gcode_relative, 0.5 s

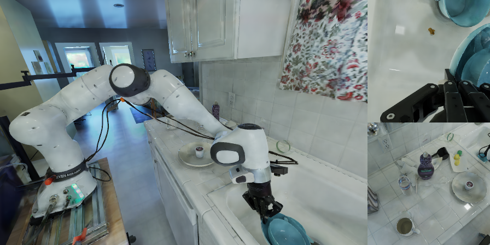R 556 -515 -50, 2 -26 -96, 17 -95 26, 3. Camera 158 -687 486, 47 80 -38, 85 -53 -7

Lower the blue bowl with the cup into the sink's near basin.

G91 G1 X-5.7 Y-24.2 Z-40.3 A0.7 B0.2 C-6.8 S0.0
